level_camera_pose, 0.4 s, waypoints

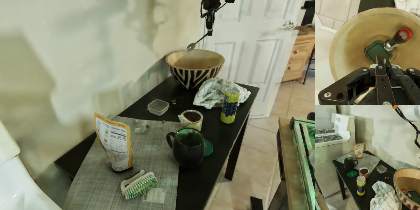R 248 253 1018, 8 99 11, -33 13 -93, 4. Camera 537, -2 55 84, 100 4 0
R562563504508599511467513407004

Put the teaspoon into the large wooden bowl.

R566588506508599511467513406000
